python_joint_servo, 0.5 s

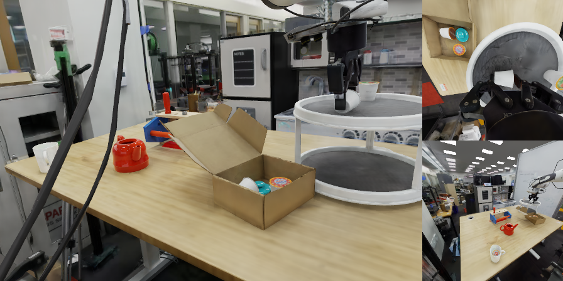R joints -16 42 -16 -68 12 114 68, 687 -351 196, 7 -4 -100, 98 -19 8, 60. Camera 4 -434 326, 79 53 -30, 53 -84 -8
arm.servo_j([-0.286, 0.738, -0.284, -1.181, 0.208, 1.987, 1.184])
arm.gripper.move(0.060)

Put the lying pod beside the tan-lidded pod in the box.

arm.servo_j([-0.286, 0.719, -0.281, -1.204, 0.207, 1.993, 1.184])
arm.gripper.move(0.003)
